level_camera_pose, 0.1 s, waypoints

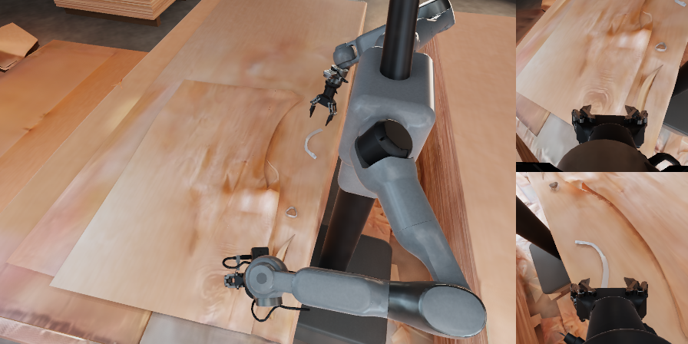R 277 1038 1244, -26 93 -27, -71 0 70, 89. L -43 972 448, -24 87 43, 97 18 18, 89. Camera 1106, 0 75 67, 100 0 0
R569760561474593473429500570089 L489743362476587543597518518089

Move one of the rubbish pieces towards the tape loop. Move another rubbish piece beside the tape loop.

R569760561474593474429500571089 L507757371503592540599504484089
